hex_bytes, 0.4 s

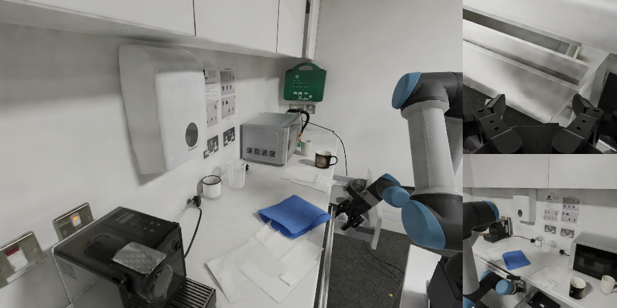R 485 675 865, -67 74 2, 2 -1 100, 85. Camera 576, -1 35 94, 100 2 0

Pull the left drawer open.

73D7867417F37027FA005
